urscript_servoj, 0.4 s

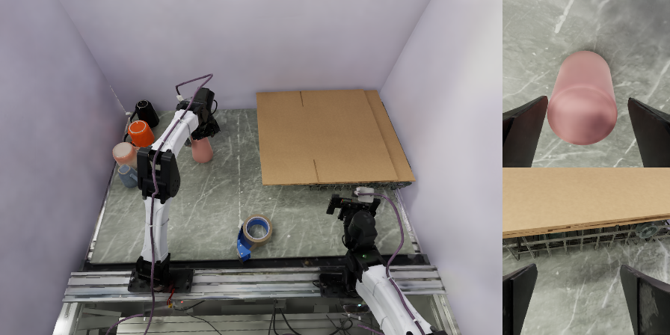R joints 12 28 0 19 20 0, 263 -308 113, 98 -14 -14, -13 -99 5, 92. L joints -12 132 122 -56 -22 -39, 514 229 106, 45 27 -85, 52 -86 0, 91. Camera -178 9 956, 55 2 -83, 3 -100 0
servoj([0.2115, 0.4904, -0.0012, 0.3376, 0.3407, -0.0015]) # right
rq_move(0) # right
servoj([-0.2166, 2.3014, 2.1234, -0.9818, -0.3814, -0.6798]) # left
rq_move(3) # left

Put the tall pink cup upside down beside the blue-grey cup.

servoj([-0.2115, 2.3203, 2.1179, -0.9714, -0.3807, -0.6638]) # left
rq_move(146) # left
